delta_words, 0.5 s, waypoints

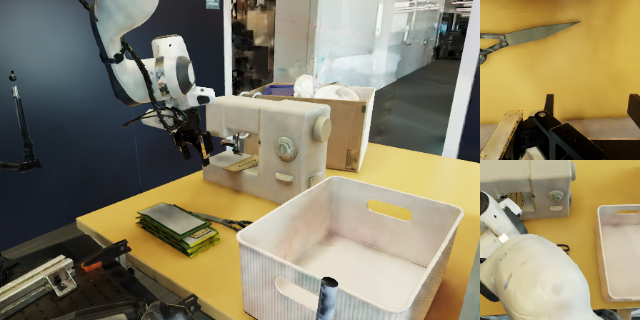R -124 348 972, 16 98 15, -74 1 67, 75. Camera 493, 0 33 94, 100 0 0

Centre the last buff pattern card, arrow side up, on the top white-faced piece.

R right 78 down 13 away 78 tipaway 8 ccw 4 tipright 5 close 1
